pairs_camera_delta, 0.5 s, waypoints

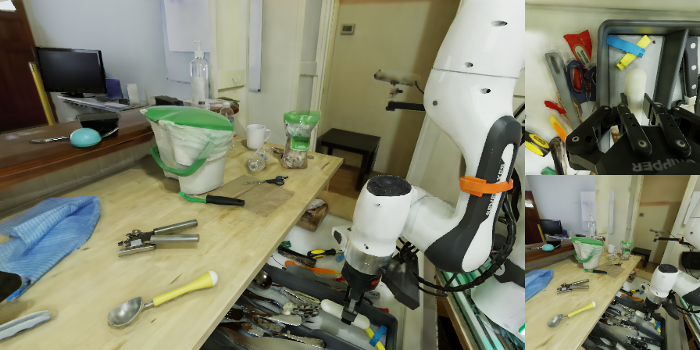R 199 321 611, -6 89 45, -47 37 -80, 29. Camera 413, 4 -90 -44

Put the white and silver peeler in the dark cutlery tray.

position x=-12 y=+18 z=+10 rotation rx=+0.4 ry=+1.4 rz=+1.1 grip=-29
